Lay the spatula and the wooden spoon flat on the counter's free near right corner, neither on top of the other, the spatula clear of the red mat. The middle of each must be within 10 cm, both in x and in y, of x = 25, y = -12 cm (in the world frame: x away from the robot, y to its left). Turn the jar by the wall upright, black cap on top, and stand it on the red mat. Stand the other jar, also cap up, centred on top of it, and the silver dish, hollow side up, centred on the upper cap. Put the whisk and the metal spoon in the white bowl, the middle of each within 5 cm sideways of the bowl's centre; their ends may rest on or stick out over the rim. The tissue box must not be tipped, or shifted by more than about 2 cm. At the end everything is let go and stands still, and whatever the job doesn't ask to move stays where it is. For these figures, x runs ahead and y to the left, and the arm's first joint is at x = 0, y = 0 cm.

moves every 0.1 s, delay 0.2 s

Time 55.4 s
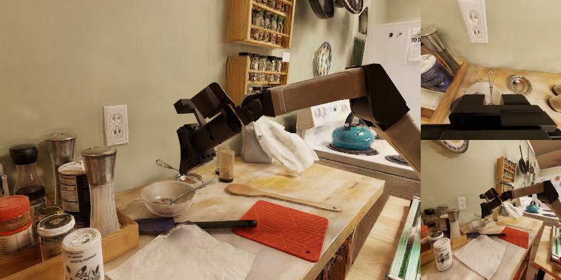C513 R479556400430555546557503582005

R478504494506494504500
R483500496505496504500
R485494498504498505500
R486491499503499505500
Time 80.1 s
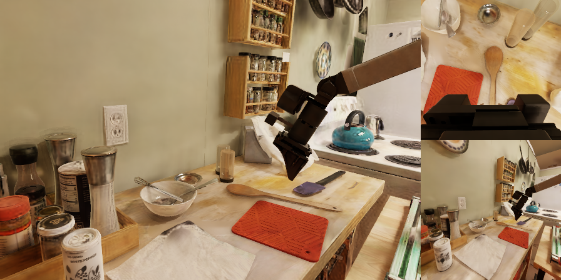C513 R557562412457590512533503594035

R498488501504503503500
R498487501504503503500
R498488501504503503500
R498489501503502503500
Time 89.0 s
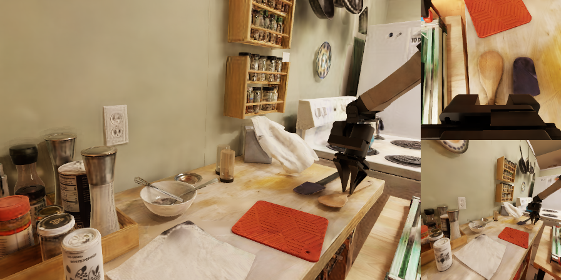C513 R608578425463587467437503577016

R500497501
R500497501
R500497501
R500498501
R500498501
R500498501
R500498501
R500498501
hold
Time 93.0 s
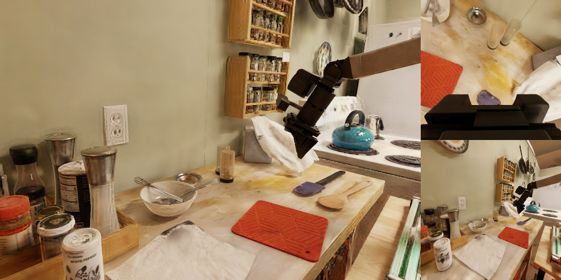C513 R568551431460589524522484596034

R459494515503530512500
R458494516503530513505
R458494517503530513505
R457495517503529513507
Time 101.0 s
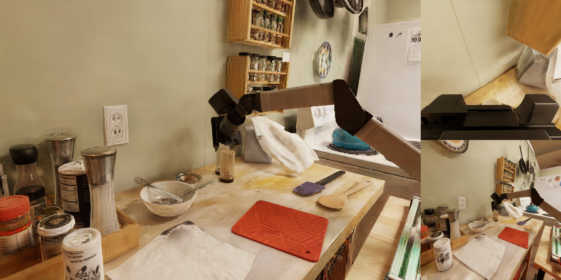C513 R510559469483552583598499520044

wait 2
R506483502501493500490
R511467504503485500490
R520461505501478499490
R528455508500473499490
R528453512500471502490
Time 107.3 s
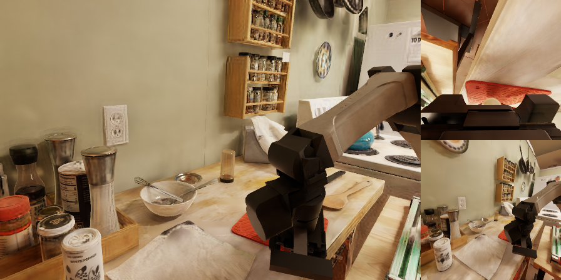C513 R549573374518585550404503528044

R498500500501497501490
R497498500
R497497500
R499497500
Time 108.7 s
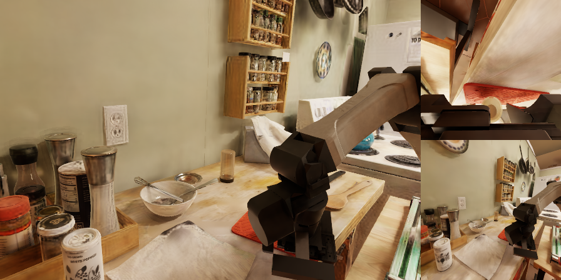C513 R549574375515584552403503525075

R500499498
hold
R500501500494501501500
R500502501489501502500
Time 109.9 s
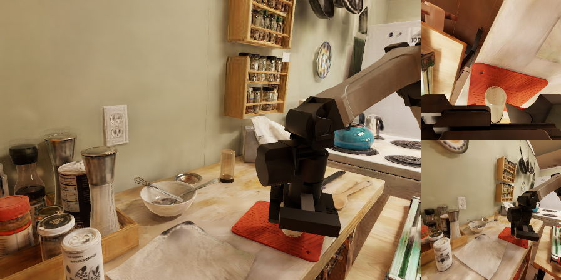C513 R552572378507597521403501525075

R492505495468498508500
R493504495469497508500
R494503495469497508500
R494501494469497509500
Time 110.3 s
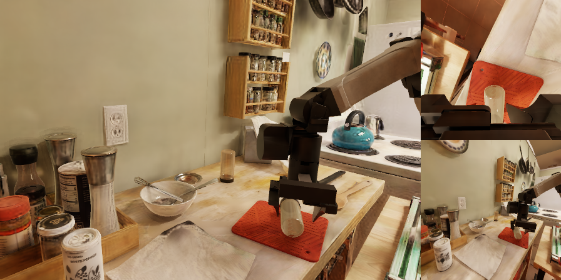C513 R551573380500600493403502526075

R494500495469497509500
R495499495469497509500
R495498495469497509500
R496498495469497509500
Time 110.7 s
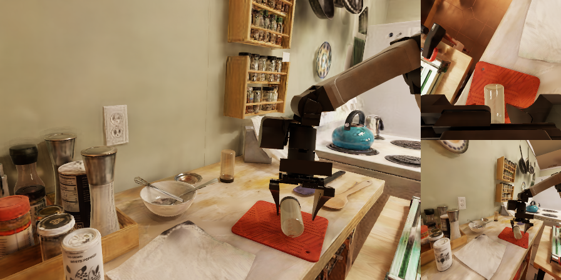C513 R552573381493594466403502526075

R497498495469497509500
R500500494468497508500
R504505492468497505500
R507510489467497502500
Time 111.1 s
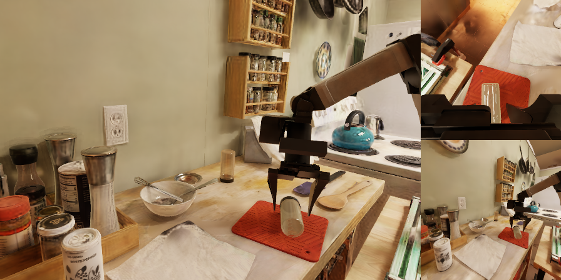C513 R549571382483581443403497525075

R507513488466497501500
R505510489466498502500
R501504492475499502500
R498499495483500502500
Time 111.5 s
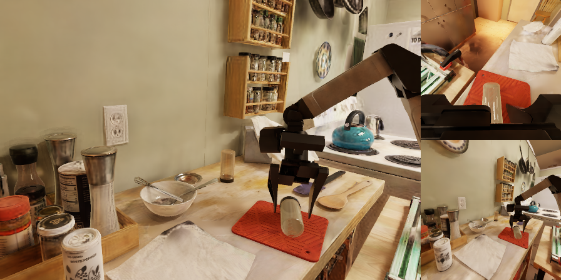C513 R550573382480564426403497523075

R496496495490501502500
R496499498493501500500
R497502499494502498500
R498503500495502498500
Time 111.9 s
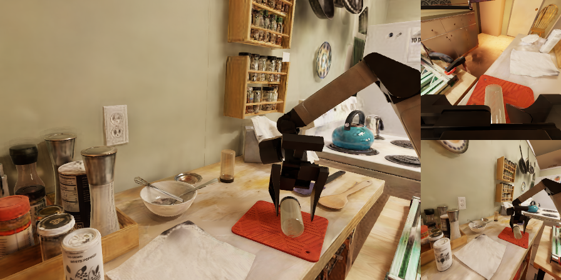C513 R551573379480550416402497522075

R499504501496502498500
R500504501497502498500
R500502502
hold
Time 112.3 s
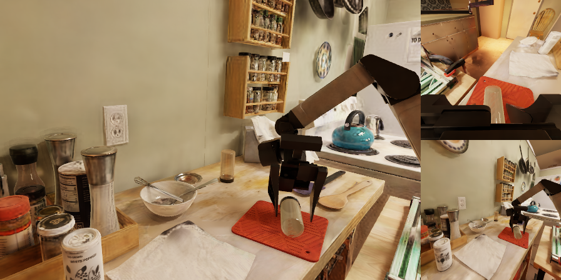C513 R550574379479546414403498523075

hold
hold
hold
hold
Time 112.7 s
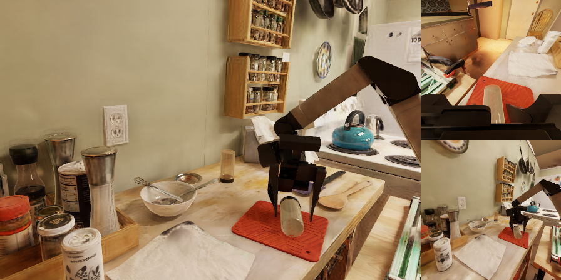C513 R550574379479545413403499524075

R500503501
R500505501
R500505501500500499460
R500504501500500500460
R499502501501500500460
R500502501501499500460
R499502501501499500460
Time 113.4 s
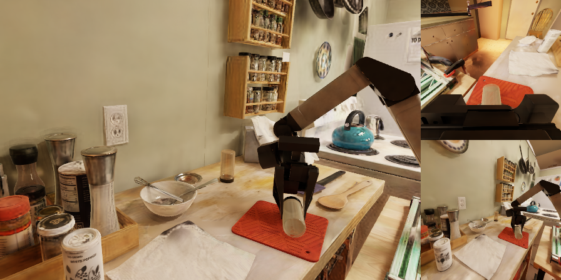C513 R550575379479545413403500524045

R499502501501499500460
hold
hold
hold
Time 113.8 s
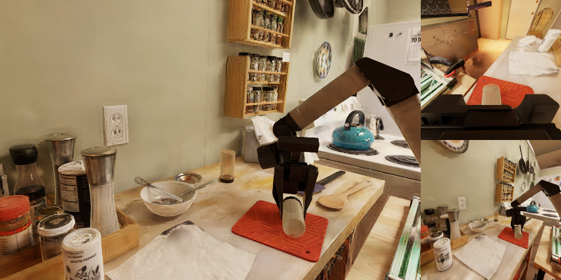C513 R550575379479545413403501524044

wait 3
R500495500505499500490
R500488499509499499490
R500477499516499498490
R500466500523498497490
R499465500527498497490
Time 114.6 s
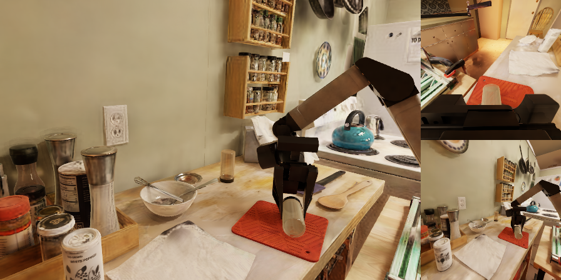C513 R550574379480546414403501523044

R497467502528499498490
R498477503528501498490
R500485505528501497490
R500488506529502498490
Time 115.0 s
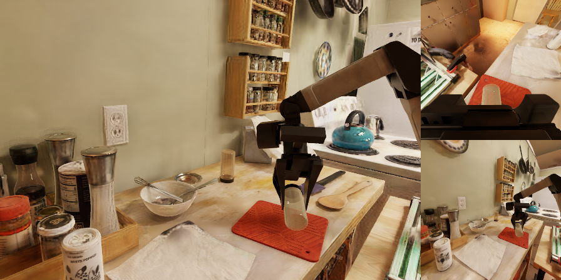C513 R550568379487567427401500517044

R498487507529502500490
R496484508530502501490
R496482509530501502490
R496482509530501502490
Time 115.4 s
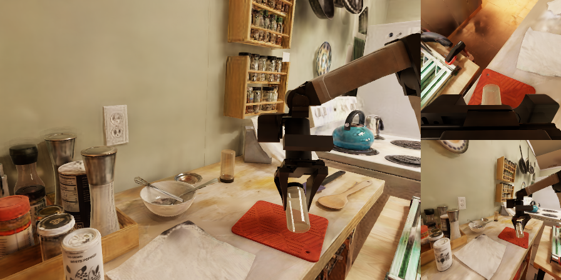C513 R551568379495585447401503513044

R495481510529502503490
R495480510529502504490
R496480511530502504490
R497480512531502504490
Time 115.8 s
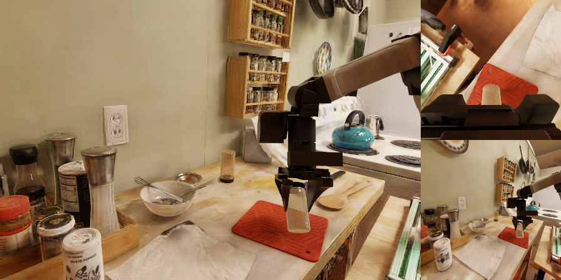C513 R551568379501596472400504509044

R497480512531502504490
R497482511530502503490
R499484512530502501490
R502488511531502499490
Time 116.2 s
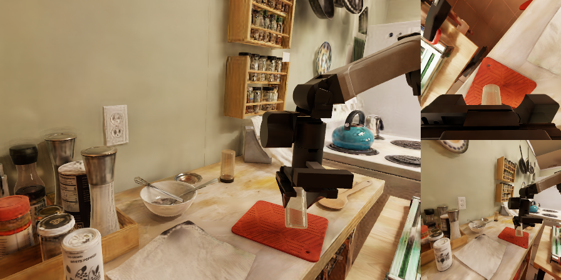C513 R551566380502600500400502505044

R506491511531502497490
R509494510529502497490
R509495511527502498490
R507494510519502499490
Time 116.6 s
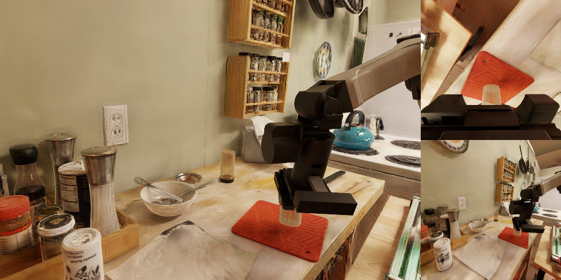C513 R548565381502596527400501502044

R507495509513503500490
R507497507507503500490
R507500505505503500490
R507504503504502500490
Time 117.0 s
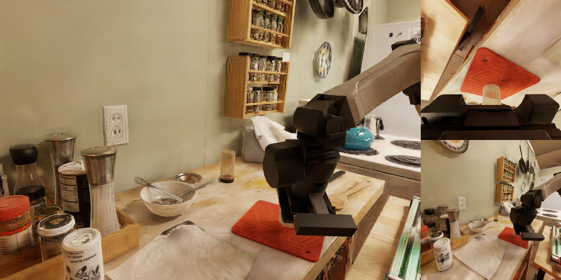C513 R549565383503590543400502502044

R507506502503502500490
R508504502503502500490
R508503502503502500490
R507502502503502500490
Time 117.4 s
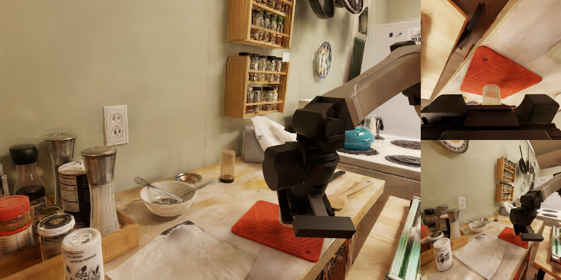C513 R549566384504590544400503502044

R507502501503502500490
R507502501502502500490
R505502501
R503501500
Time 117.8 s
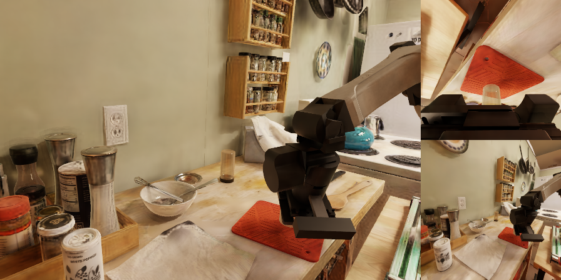C513 R550566384504589545400503503044

hold
hold
hold
hold
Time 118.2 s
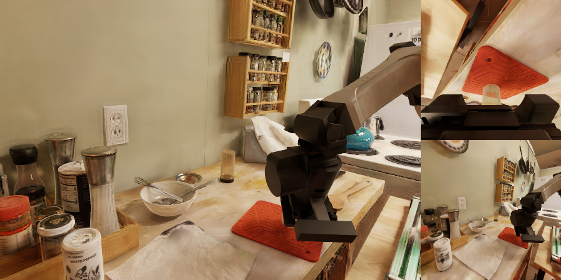C513 R551567384505589546400503504044

hold
R500498500500500501531
R500499500500500500531
R500498500500500500530
R500499499499500500510
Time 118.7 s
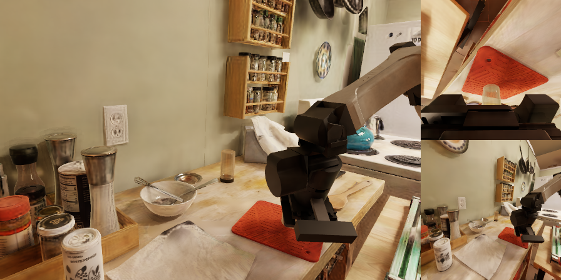C513 R551567384505588547400503504054

hold
hold
hold
R501493500495499500500
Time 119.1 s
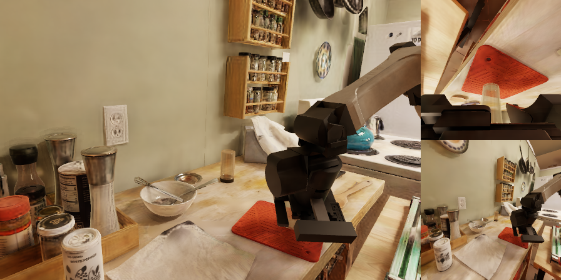C513 R551566384505588547400503504074

R501486501491499501500
R501475502483498501500
R502464504477497502500
R503457506473497501500
R503454504471495500500
R503458500470496501500
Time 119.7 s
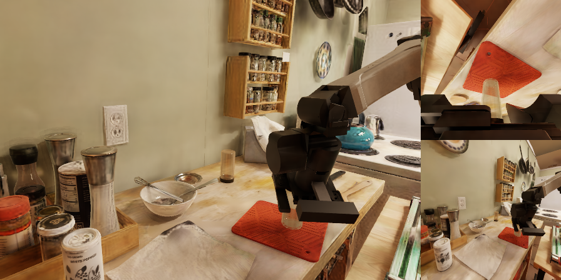C513 R551561385502594535400501504074

R506463498470496501500
R507472498474502504500
R505478498477506507500
R500484498480511510500
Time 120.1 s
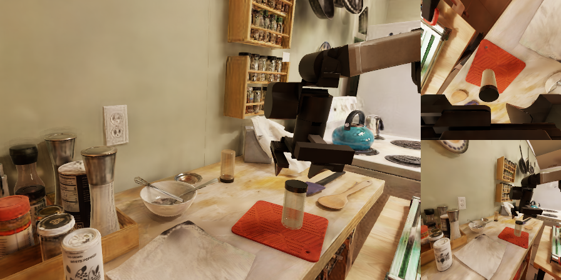C513 R550549389498599511400497505074

R496487499483515513500
R492489501484518515500
R489491502485520517500
R488493504485521516500
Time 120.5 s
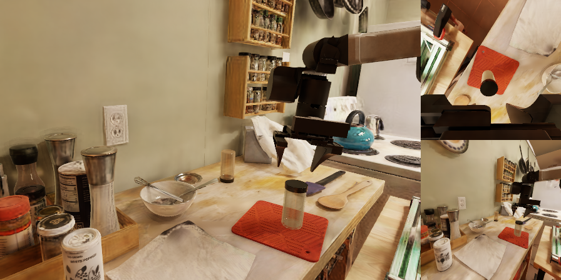C513 R551546390491599495402491517074

R486494505485522516500
R485493505485522517500
R485492505485521517500
R484490506484521518500
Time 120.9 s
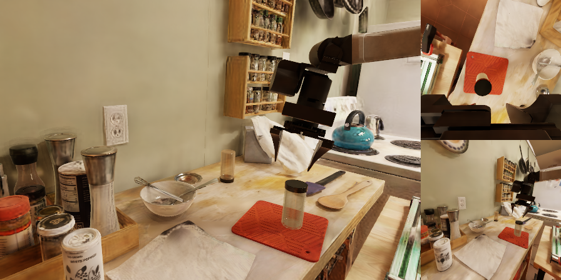C513 R550546392476596488409483539074

R483489506484520518500
R483489507483520518500
R483489507483520517500
R483488507482519517500
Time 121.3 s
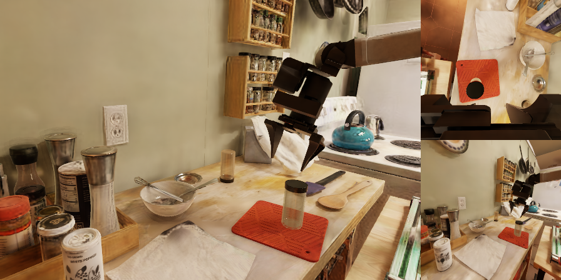C513 R547546394461591483423477559074

R482487508482519517500
R483487508481518517500
R483486508481517517500
R483486509481517518500
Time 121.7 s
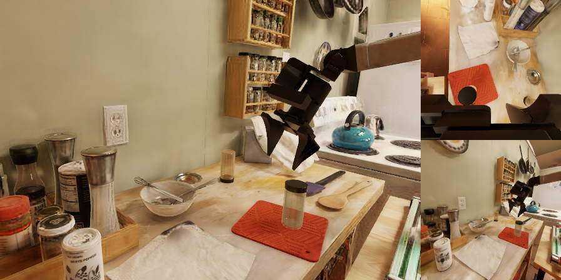C513 R544546397446582480440479577074

R483485510481516518500
R483486514483516520500
R482487518485517521500
R483490522489517523500
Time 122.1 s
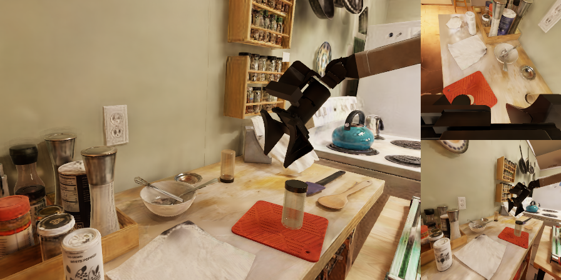C513 R541546400433571479458486590074

R483491526492517524500
R483492530496517526500
R482490534498518527500
R483490537501518527500
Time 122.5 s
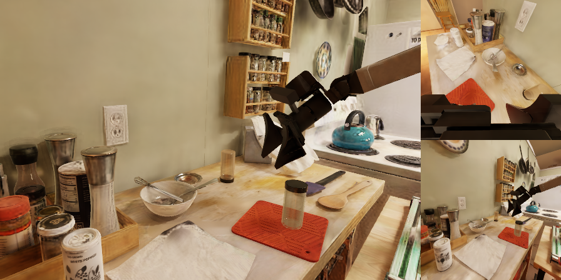C513 R539549406420558486478492597074

R483489541504519527500
R484491545505521527500
R486496547504521526500
R488503548503521525500
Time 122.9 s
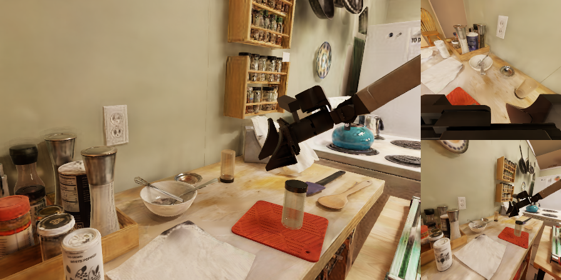C513 R536552413409541501496490599074

R491505548502521524500
R493497536502516519500
R494492533503514519500
R495489531503513519500
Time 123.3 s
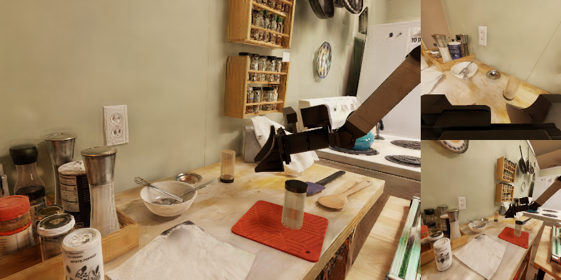C513 R533558424405524518516491598074

R497496531502512518500
R502502524500510512500
R503500521500508511500
R502497518501507511500
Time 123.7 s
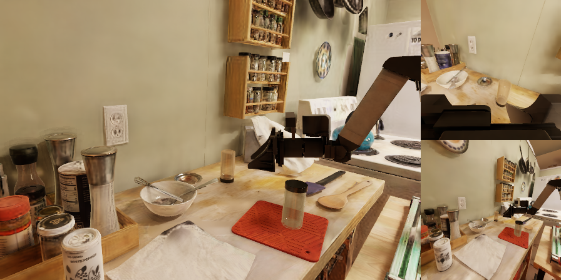C513 R530558432405509529528493596074

R502500518501507510500
R503504517500507508500
R503503517500507507500
R503502517500506508500
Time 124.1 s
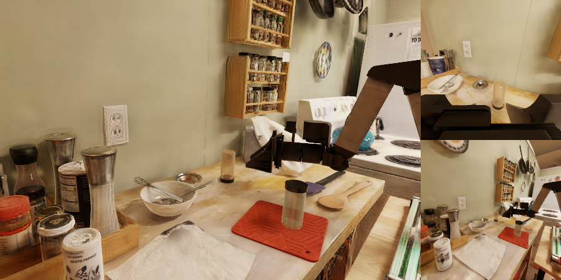C513 R529558435406501533533495594074

R503502517501506508500
R503501515501505506500
R502498513501504505500
R501495511501503504500
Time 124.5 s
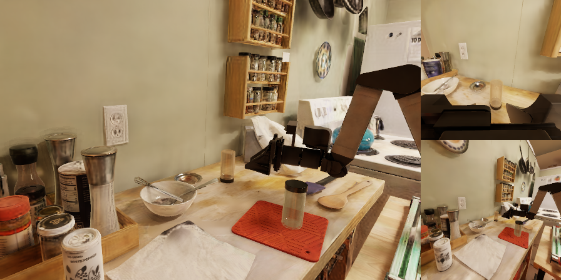C513 R530560437407497537537497593074

R501497510501503503500
R502499510500503502500
R502500510500503501500
R501500509
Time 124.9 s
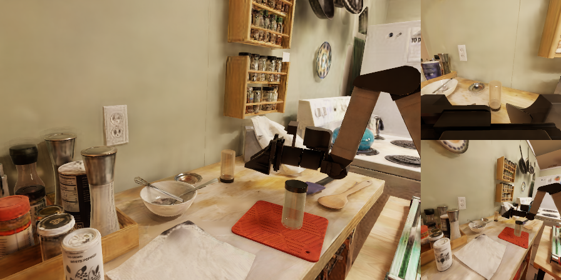C513 R530559438408494538538498592074

R500499506
R499498502
R499499500
hold
